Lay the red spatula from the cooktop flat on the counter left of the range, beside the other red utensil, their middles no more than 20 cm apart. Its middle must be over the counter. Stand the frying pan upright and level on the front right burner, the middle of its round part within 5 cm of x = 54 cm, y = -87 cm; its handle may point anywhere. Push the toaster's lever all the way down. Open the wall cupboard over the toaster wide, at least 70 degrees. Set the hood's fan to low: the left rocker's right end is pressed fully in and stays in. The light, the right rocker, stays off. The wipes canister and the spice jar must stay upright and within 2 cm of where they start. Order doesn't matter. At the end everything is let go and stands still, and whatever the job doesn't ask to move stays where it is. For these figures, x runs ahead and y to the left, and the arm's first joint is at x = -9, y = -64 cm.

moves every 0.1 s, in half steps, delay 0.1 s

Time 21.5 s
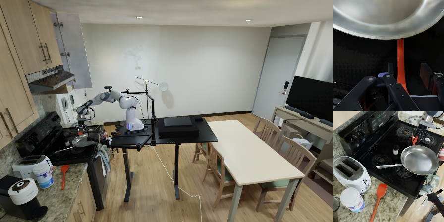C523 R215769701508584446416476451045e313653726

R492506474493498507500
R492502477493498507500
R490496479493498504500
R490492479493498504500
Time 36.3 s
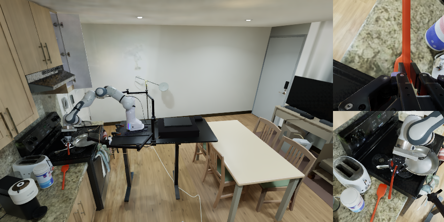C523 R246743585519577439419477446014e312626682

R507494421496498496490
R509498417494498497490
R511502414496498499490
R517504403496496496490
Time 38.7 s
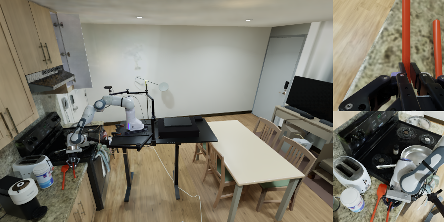C523 R271780550521576439418480447014e313656658

R485544484496506504490
R485534484496504504490
R488536484497504506490
R489532483497502506490
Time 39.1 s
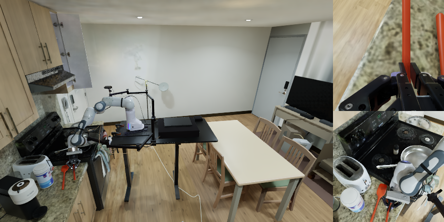C523 R271785550521576438417480448014e314660657

R490530481
R492524483
R490522484
R492522486
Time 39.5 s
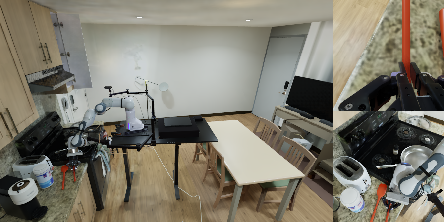C523 R270789550520576438417480448014e315664656

R492524486e514526480
R493526487e514526480
R493526490
R493520490
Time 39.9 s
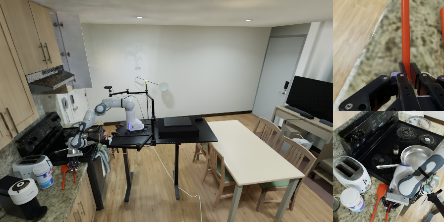C523 R270791549519576438417479448014e316665655

R493518490
R494514491497502503514
R494512491497502503510
R494510491497502503522
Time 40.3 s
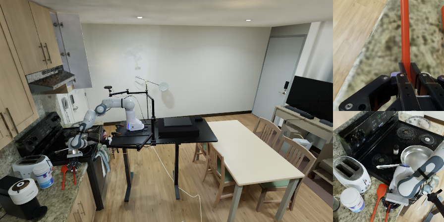C523 R270792549519576438417479448024e316666654

R494510491499502501513
R494508491499502501510
R497506491
R499502493
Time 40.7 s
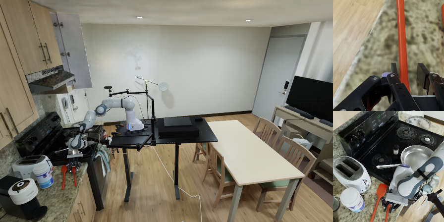C523 R270793549519576438417478448036e317668653

R499498496
hold
hold
hold
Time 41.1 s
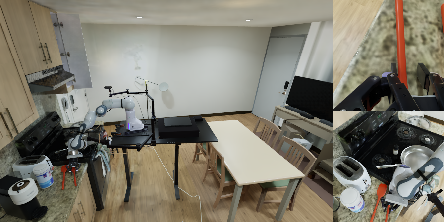C523 R269793548518576438417478449036e317668653

R491456503
R481414507
R460384519491510503500
R448366539486518503500
R448372561479524504500
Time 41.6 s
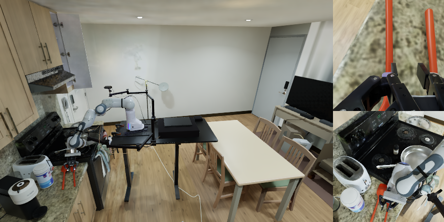C523 R262782546513573433415473455036e314663657

R456386576474526505500
R455396574477520517500
R451402564481514527500
R450414540492502535490
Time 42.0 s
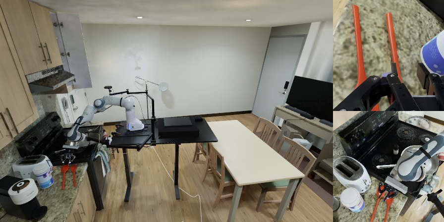C523 R247766556495563423413459472036e309656671

R452424519501494541490
R456438501509486544486
R456446492515482547495
R451448489518480550490
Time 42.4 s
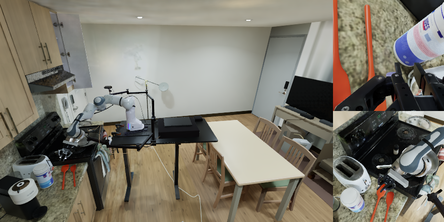C523 R240759558486562423423444469021e307655675

R442450489519480551494
R436452492519480551489
R434454492520480550495
R438456493518482547490
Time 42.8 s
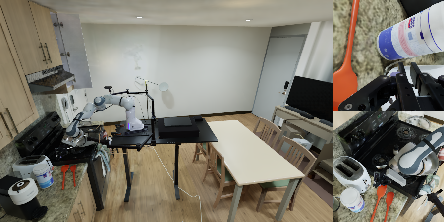C523 R231753556477563426441431459010e308653672

R444460493516484543495
R452464494515486538494
R469474497512488527500
R475478497511490523495
